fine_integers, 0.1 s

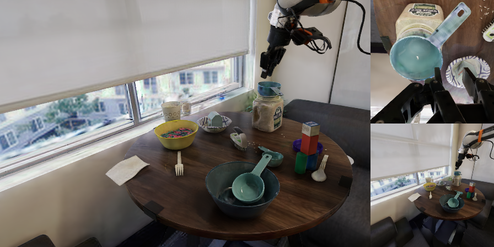R 704 -187 242, 30 -4 -95, 0 100 -4, 34. Camera 292 604 423, 69 -61 -39, -69 -72 -9
70429,-18749,24247,-35,28358,-564,3415

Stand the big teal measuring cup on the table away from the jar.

70371,-19343,24148,-10,28420,-591,3404
